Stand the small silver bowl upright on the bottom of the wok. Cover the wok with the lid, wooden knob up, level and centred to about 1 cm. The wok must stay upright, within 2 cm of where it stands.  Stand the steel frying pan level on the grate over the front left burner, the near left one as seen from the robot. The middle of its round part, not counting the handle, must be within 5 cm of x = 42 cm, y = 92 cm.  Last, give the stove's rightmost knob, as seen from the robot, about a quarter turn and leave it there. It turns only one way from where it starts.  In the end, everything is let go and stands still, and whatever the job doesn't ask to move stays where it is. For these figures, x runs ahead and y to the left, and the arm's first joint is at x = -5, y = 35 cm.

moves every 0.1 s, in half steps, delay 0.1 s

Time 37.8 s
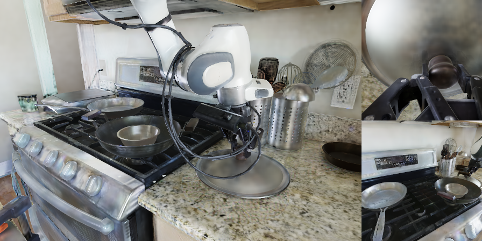C519 R544575397520596517437499578043e454442339

R500498496
R500498496
R500498496
R500498496
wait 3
R503466497
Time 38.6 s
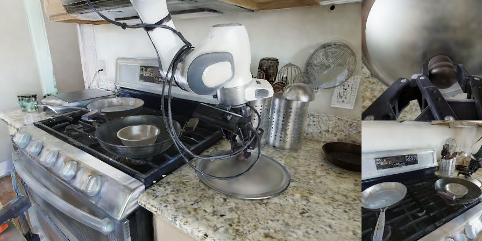C519 R543575396520597517437500578043e453441338

R507434494
R518386482500496500490
R525348469499492502490
R534322460497488501490
R540312454497488501490
R514318465497486501490
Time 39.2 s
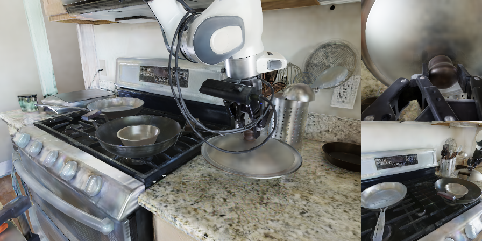C519 R548555392520596518436499577043e447434332

R488328478497484501490
R429380510497484501490
R382424536497484501490
R343468557497484501490
R322492566497488503490
